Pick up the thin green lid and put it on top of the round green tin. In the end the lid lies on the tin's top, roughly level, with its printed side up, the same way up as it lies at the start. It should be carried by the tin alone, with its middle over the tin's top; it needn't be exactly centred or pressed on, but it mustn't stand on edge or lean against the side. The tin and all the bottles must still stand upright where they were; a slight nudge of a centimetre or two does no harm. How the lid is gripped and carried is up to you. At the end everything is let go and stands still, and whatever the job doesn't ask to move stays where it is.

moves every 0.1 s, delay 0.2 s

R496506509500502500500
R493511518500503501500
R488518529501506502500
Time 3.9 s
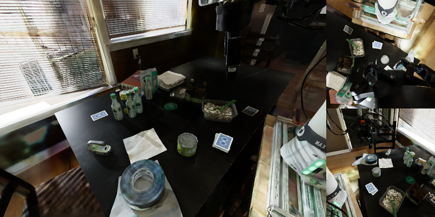C536 R550539343518598499470505405088e648447303

R485523539501508502500
R486524541501508501500
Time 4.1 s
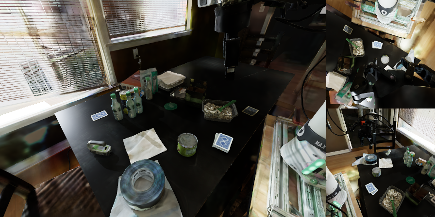C536 R549540345518598499469504405088e647447304

R485526543502507501500
R483525544502507501500
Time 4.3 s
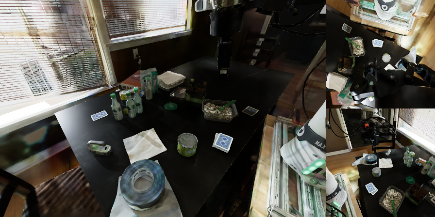C536 R547543349516599498466504406088e643446305

R481524546502507501500
R484518539502506500500
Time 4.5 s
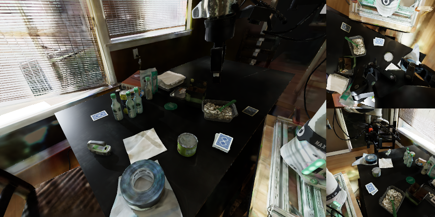C536 R546548354515599497462503407088e639444307

R483518540502506500500
R482519541502506500500
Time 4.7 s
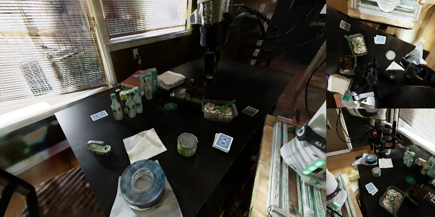C536 R543551360514599497459503409088e634443310

R481521545503507501500
R484517539502506500500
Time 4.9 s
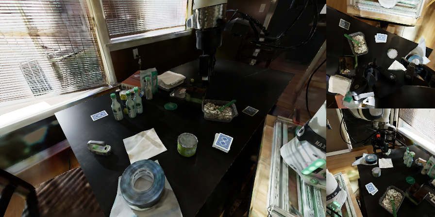C536 R541554364514599497457503410088e629442313

R483519540502506500500
R482520542502507500500
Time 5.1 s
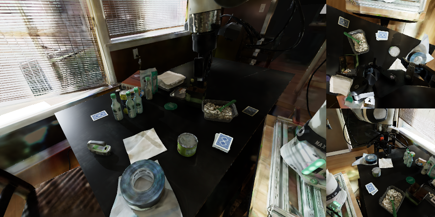C536 R539558369512599497455503411088e625442316

R480523546503507501500
R484519540503506500500
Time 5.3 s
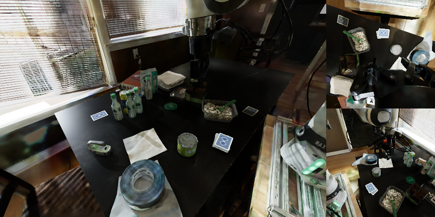C536 R537561373512599496453502412088e621442319

R484521540503507500500
R482522542503507500500
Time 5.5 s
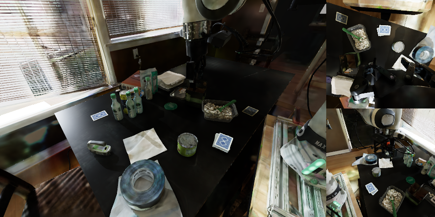C536 R535565380511599496449502414088e615442323

R481524545503507501500
R484520540502506500500
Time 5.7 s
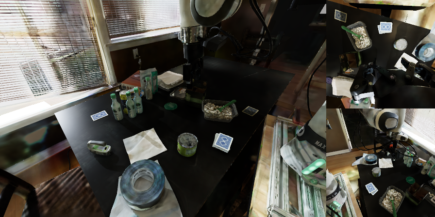C536 R533567383510599496448502415088e612443326

R484522541502506500500
R482523542502507501500
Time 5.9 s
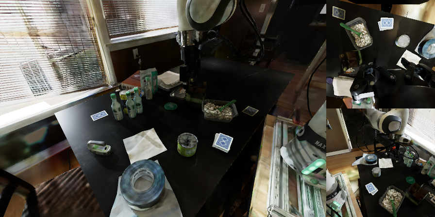C536 R531570387509600497445502416088e608444329

R480525545503508501500
R483521538502507501500
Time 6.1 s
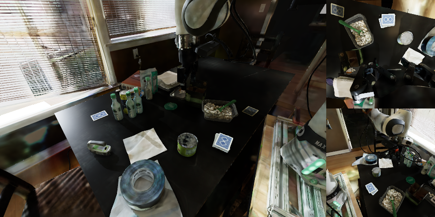C536 R529574392509600497443502418088e604445333

R483522539502507501500
R482524540502507501500
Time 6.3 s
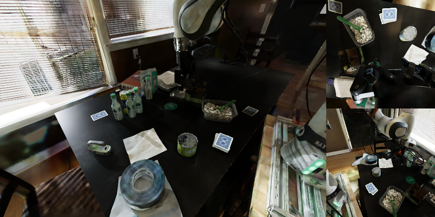C536 R527577397508600497441502420088e600447337

R480526543502508502500
R482522537501507501500
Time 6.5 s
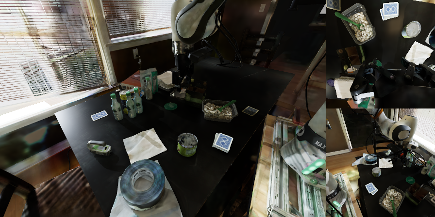C536 R525580401508600497439503421088e596449340

R482524538501507502500
R480526539501508502500
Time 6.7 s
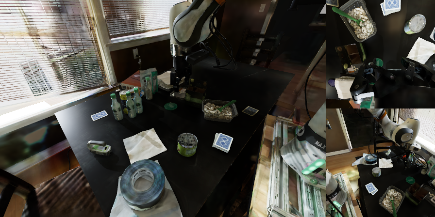C536 R523585408507600498436503423088e592452344

R478528541501509503500
R481524535501507502500
